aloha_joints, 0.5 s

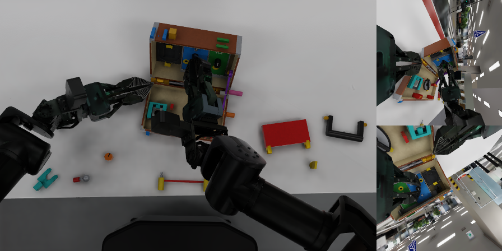R joints -37 -22 69 -92 -7 44 -36, 597 -25 88, 96 13 -26, 28 -54 79, 17. L joints -46 36 -80 -52 53 -26 -38, 544 92 36, 40 -86 -32, -91 -42 -1, 0. Camera 303 -1 843, 17 -1 -98, 2 -100 2
[-0.804, 0.636, -1.393, -0.900, 0.931, -0.451, -0.656, 0.00, -0.641, -0.381, 1.207, -1.604, -0.123, 0.771, -0.621, 0.18]

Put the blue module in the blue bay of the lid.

[-0.799, 0.643, -1.403, -0.906, 0.926, -0.432, -0.647, 0.00, -0.638, -0.376, 1.214, -1.579, -0.114, 0.748, -0.632, 0.00]
